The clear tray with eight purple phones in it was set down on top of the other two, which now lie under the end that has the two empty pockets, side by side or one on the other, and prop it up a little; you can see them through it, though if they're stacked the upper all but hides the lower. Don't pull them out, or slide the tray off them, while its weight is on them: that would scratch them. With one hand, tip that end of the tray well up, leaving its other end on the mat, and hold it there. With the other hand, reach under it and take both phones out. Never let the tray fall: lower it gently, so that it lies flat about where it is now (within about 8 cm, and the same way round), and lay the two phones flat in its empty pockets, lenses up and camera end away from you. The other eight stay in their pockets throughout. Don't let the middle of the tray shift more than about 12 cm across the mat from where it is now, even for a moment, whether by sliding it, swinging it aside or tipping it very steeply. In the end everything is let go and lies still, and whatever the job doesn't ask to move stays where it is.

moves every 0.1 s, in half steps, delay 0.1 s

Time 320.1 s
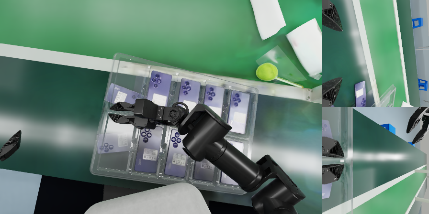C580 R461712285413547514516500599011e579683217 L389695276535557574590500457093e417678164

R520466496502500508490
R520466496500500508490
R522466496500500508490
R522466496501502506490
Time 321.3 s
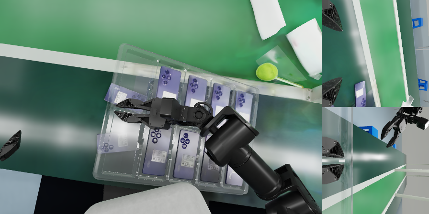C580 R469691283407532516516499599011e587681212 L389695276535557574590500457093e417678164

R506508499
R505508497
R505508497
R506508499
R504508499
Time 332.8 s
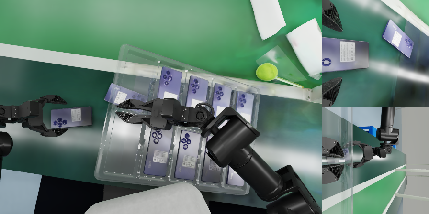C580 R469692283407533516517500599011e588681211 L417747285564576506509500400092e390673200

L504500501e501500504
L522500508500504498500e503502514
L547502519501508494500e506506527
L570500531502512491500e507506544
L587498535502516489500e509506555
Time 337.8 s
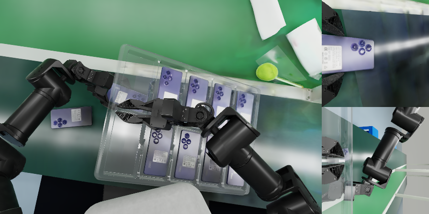C580 R469692283407533516517500599011e588681211 L470753303560577476463500407076e402665247

L496478499
L493476504
L484476503
L485480505
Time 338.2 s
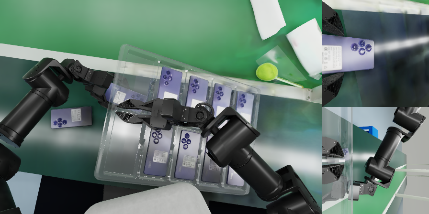C580 R469692283407533516517500599011e588681211 L468750302559577476463499407076e400664246

L489486506
L495490505
L493490506
L493490506
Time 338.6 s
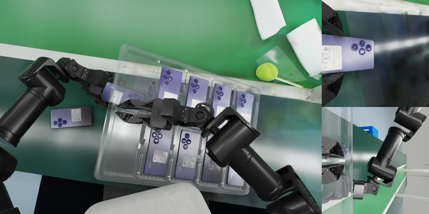C580 R469692283407533516517500599011e588681211 L467748302559577475463499407076e398663246

L493490506
L495490505
L493490506
L493490507
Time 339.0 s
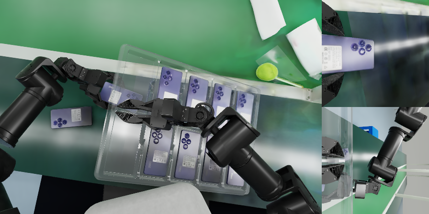C580 R469692283407533516517500599011e588681211 L465748302559577475463499407076e398663245

L493492507
L495492505
L499494504
L501494504
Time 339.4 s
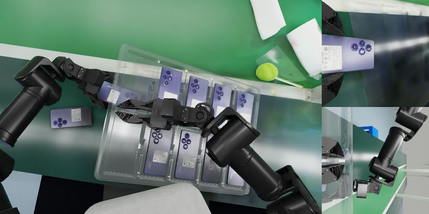C580 R469692283407533516517500599011e588681211 L464747303559577476463499407076e397662245

L501494504
L501494504
L503494504
hold
hold
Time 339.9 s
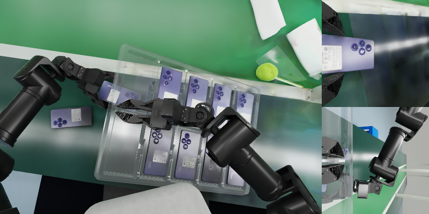C580 R469692283407533516517500599011e588681211 L464747303560577476463500407076e397662245

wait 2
L487500498e491494496
L460502492502494502490e467480486
L423504481504486501490e437460470
L386504464502480502490e415440454
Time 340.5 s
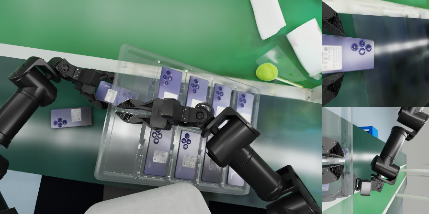C580 R469692283407533516517500599011e588681211 L458746302562576481468502405076e390657242

L365502448500472502490e408422441
L355496438496466503490e410412431
L357490427495462503490e423410424
L374486432496460503490e438414425
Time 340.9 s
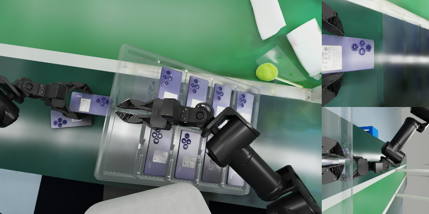C580 R469692283407533516517500599011e588681211 L431744293565576496492502400076e375643231

L398488441496466503490e457430437
L439492459496480501490e477458460
L476496480498492500490e492482483
L498500492
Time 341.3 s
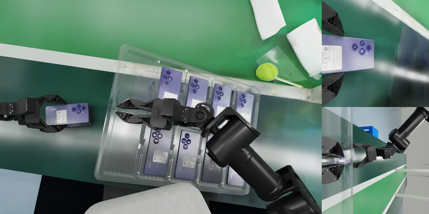C580 R469692283407533516517500599011e588681211 L416742285564577506509500400076e368632221

hold
hold
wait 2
R496506501
R492512502499500496490
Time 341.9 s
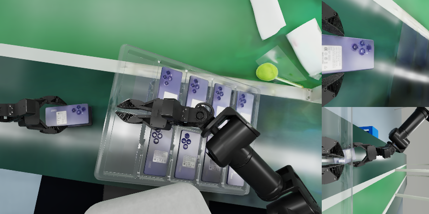C580 R469692283407533516517500599011e587681211 L417742285564577506509500400076e367632221

R486524503499500494490
R480528504499500494490
R476534503498500492490
R474538503498500492490
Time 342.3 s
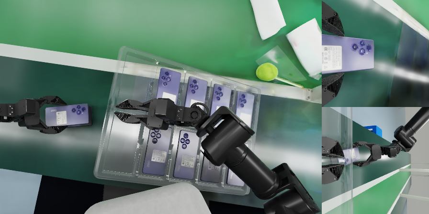C580 R467699284409539516517500599011e585682213 L417742285564577506509500400076e367632221

R474538503498500492490
R474538501498498492490
R474538501500498492490
R474538501500500492490
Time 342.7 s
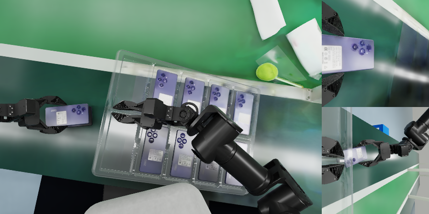C580 R463708284412545515517500599011e581683216 L417742285564577506509500400076e367632221

R474538503498500492490
R476538501498498492490
R478540502498498490490
R478540502498498490490
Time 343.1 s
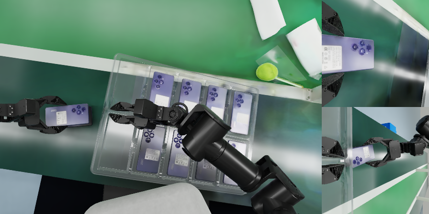C580 R460718285415551514517501598011e577684218 L417742285564577506509500400076e367632221

R478538502500500492490
R478538500500500492490
R480540500498498492490
R480540502498498492490
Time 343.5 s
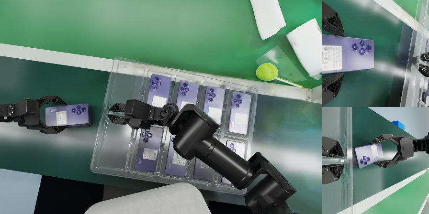C580 R457727285419557514517501598011e573684221 L417742285564577506509500400076e367632221

R482540502500498492490
R482540502500498492490
R482540502500500492490
R482538502500500492490
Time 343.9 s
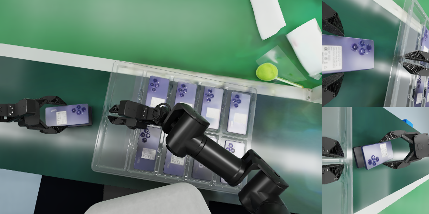C580 R455737286424563513518500598011e569684223 L417742285564577506509500400076e367632221

R484532499499498494490e482494522
R486528501499498494490e486492523
R486520503
R488516502501500496490
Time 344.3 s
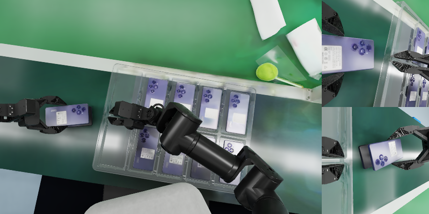C580 R454745286427567512517501598011e566684226 L417742285564577506509500400076e367632221

R488512502
R488508500502498498490
R492508500e497494515
R494506499500498498490e499492516
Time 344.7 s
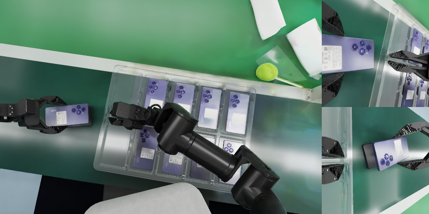C580 R454749286429569512518500598011e565684227 L417742285564577506509500400076e367632221

R496506501
R498506500
R500508500502500498490
R502508500
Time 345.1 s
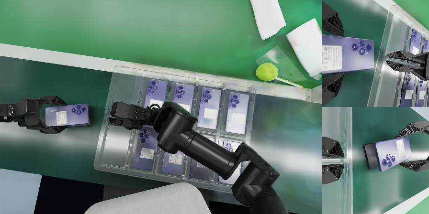C580 R453750286429570512517500599011e565683228 L417742285564577506509500400076e367632221

R502508500
R502510502e503492514
R502510502499500496490e503492516
R504508501
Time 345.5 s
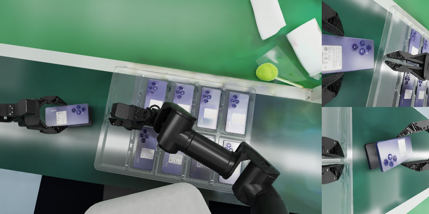C580 R454751286430570512517500599011e565682229 L417742285564577506509500400076e367632221

R506506501500500498514
R510506500500500498512
R518496498500500498510
R524486497
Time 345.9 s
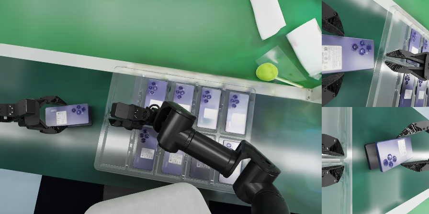C580 R454750285430570512516500599021e567682230 L417742285564577506509500400076e367632221

R530468496500502498509
R532454496500500498509
R522472498500500498507e526488509
R512496500
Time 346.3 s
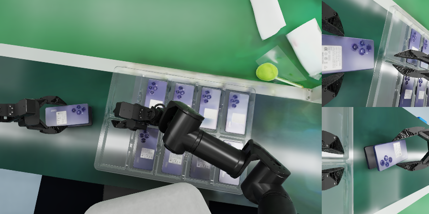C580 R458742285429570512517500599029e571681230 L417742285564577506509500400076e367632221

R510512498
R507512496
R508512498
R508512498
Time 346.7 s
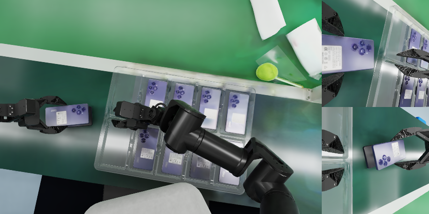C580 R458742285430570512517500599029e572680231 L417742285564577506509500400076e367632221

R506508499
R504506499
R504504499
hold
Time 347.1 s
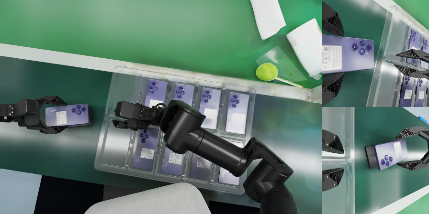C580 R459743285430571512517500599029e572680231 L417742285564577506509500400076e367632221

hold
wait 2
R500498500e500502498
R507496505496504503500e504504491
R515494511493508507500e509506482
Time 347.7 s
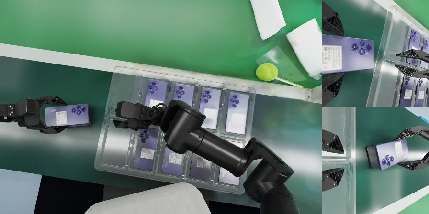C580 R460743285430571512517501598029e573680230 L417742285564577506509500400076e367632221

R528494519492510512500e517510472
R544494524491512514500e521510463
R561496530489516515500e525512454
R579496535489518517500e528512447
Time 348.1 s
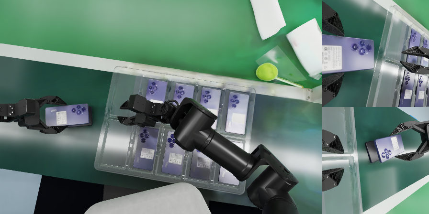C580 R467741289424564513524509597029e576682223 L417742285564577506509500400076e367632221

R597498535489520517500e533510440
R621506534491522514500e537506433
R639506531493524514500e540502428
R658510523494524511500e542498424
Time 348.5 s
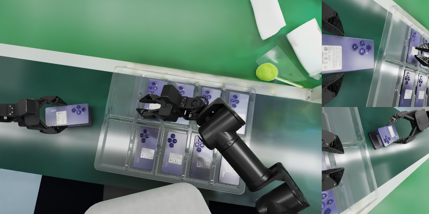C580 R489740296420556520536518592029e583683211 L417742285564577506509500400076e367632221

R674510511497522507500e543492422
R687508498498520502500e543486420
R697504486500518500500e545478421
R701500473503516495500e543472422
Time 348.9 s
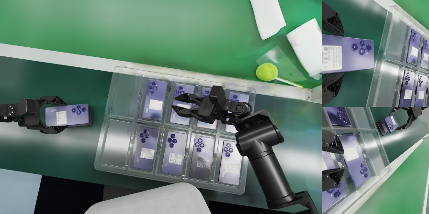C580 R525740296420553530546521586029e592680196 L417742285564577506509500400076e367632221

R700494461504514491500e544466424
R694486450504510489500e540462428
R685478444503508485500e538458435
R674470440503504483500e537454439
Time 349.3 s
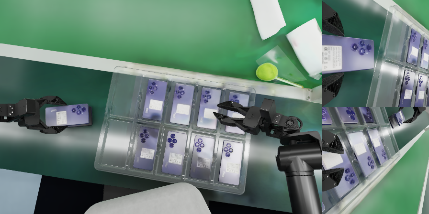C580 R563737287426557537553514584029e600673182 L417742285564577506509500400076e367632221

R657464437502500481500e534454448
R641460439502500481500e529454453
R621460443502498481500e524456458
R604460448502496481500e522460467
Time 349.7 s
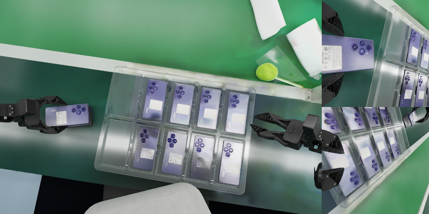C580 R591728275433565537552506585029e606665173 L417742285564577506509500400076e367632221

R586464454501496484500e519464474
R566470462500496488500e514470481
R547476472500496490500e512478487
R527486484499498494500e507488493
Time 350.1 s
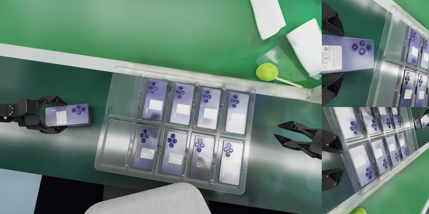C580 R604722268438570535550500587029e609659169 L417742285564577506509500400076e367632221

R513494493e504494497
R504498497
hold
hold
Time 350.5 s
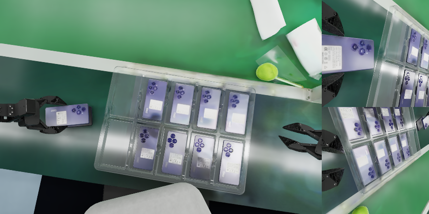C580 R606721267439571535550500587029e610658168 L417742285564577506509500400076e368632221

hold
L505500505502500498490e500502502
L521496514503496495490e503506504
L547490531508490488490e504508509
L574484544511488482490e507514515
L590480553512484479490e510518518
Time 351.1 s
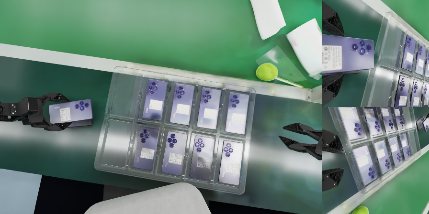C580 R606721267439571535550500587029e610657168 L424740291568572514516504401076e368633222

L603470563513480475490e513520522
L612464567511476473490e514522528
L614460571510472471490e517522531
L615456572509470472490e519524535
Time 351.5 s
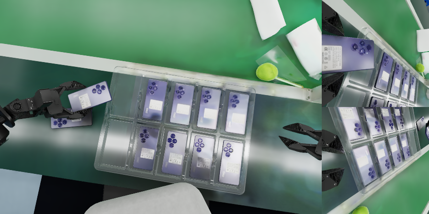C580 R606721267439571535550500587029e610657168 L444734306575557534536508407076e371637227

L608456568505468473490e522524538
L603458565501464473490e524522540
L593468556497462476490e527520543
L585478544494462479490e530516545
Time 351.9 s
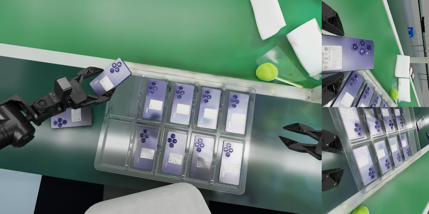C580 R606721267439571535550500587029e610657168 L463726320571543556562500422076e376641235

L572488532489462484490e532512547
L561500520483464489490e532508547
L553510508480466494490e534506546
L542520494480468500490e534504544
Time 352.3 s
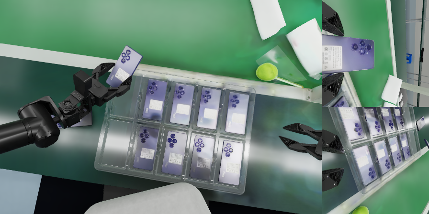C580 R606721267439571535550500587029e610657168 L473727326554545571582487445076e382643244

L532528479478472504490e533500542
L522534469477474509490e533496540
L510536461478476513490e532494538
L503532456479480517490e532492534
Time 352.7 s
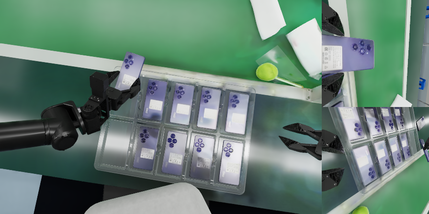C580 R606721267439571535550500587029e610657168 L475735321534561572593486467076e388643251

L497530454479484519490e529492531
L493524455483486518490e526492527
L490520459487490517490e523492524
L491514465489492515490e518492519
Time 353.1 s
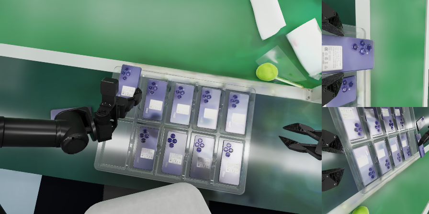C580 R606721267439571535550500587029e610657168 L471741311517573566598496480076e393642257

L491508475492494510490e513494514
L499504486495498505490e508496509
L501500496e505498503
L504496501
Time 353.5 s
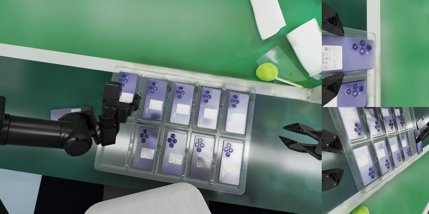C580 R606721267439571535550500587029e610657168 L469743308511577563599500483076e395641259

L505496503
L502498502
L502498502
L502498502
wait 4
L502512500
L502524500
L501530496
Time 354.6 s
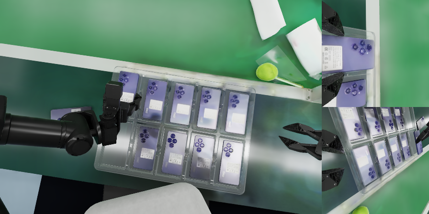C580 R606721267439571535550500587029e610657168 L470744308511577563599500483076e396642259

L499532494
L499532496
L499524496
L499520496
